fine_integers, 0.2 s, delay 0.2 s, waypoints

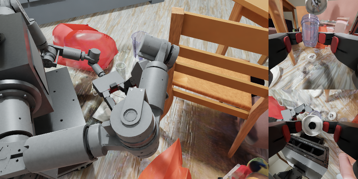R 430 -123 391, -11 38 -92, 7 -92 -39, 59. L 427 -70 263, 18 -98 -4, -98 -18 -2, 38. Camera 190 -667 1179, 27 60 -76, 91 -41 0
43006,-12349,39074,-27424,-1312,1262,5893,42704,-6966,26336,13631,-11616,13331,3842

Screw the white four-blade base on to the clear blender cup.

43078,-12300,39164,-27384,-1243,1334,4783,43007,-6882,27106,13303,-11443,13608,2881
